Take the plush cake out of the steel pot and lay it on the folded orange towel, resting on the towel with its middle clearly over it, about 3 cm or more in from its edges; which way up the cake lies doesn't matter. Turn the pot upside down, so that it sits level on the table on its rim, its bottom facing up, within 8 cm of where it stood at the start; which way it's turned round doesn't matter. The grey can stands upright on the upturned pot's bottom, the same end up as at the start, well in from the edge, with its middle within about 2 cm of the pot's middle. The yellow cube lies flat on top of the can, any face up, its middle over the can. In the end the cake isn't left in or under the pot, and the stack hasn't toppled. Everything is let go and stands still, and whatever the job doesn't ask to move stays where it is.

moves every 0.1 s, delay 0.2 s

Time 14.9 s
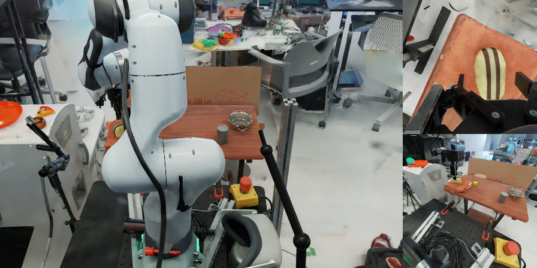C537 R429694520500600500451500587077e471560432

R526466507500519503484
R535479510500521504484
R542492512500523504486
R545500513500524504495
R534503511500519504500
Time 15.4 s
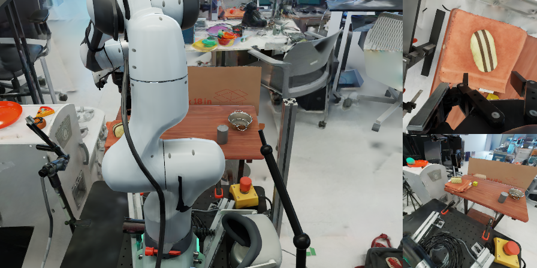C537 R439681523499600502471498596061e474556425

R533504512501519504500
R533504514502520505500
R527504513502517505500
R531505515502518505500
R535505517502520504500
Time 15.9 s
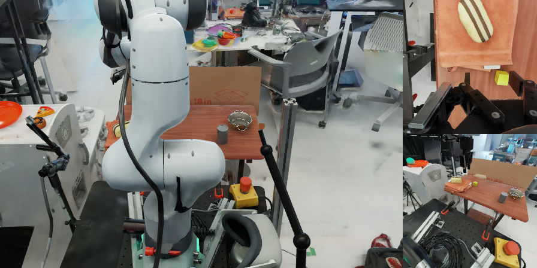C537 R454681527498600503495497600061e478556425

R528505515502517504500
R532507517502519504500
R534508519503520504500
R528509518502517504500
R532510520502518504500
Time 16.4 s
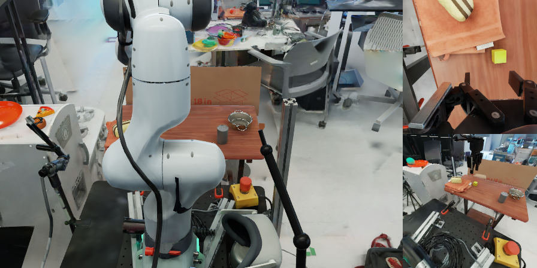C537 R466681530496600505518496598061e481556426

R534511522502520504500
R529511521502517504500
R532511524503519504500
R535511527503521504500
R530510525502517504500
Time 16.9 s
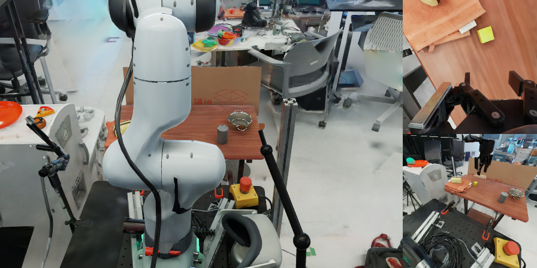C537 R479682533495600508540495592061e483556427

R534510527502518504500
R537511528502520504500
R531511526502517503500
R534511527503518503500
R537512529503520504500
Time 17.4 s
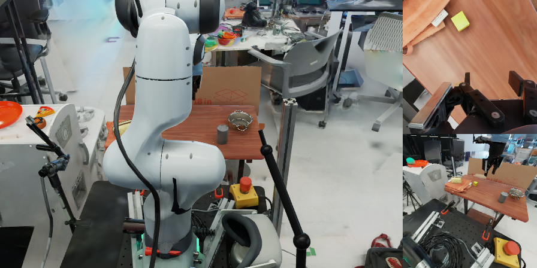C537 R492683538495599510560495580061e486558430

R531511526503517504500
R536511527502519503500
R540512528502521503500
R533511526502517503500
R537512527503518503500
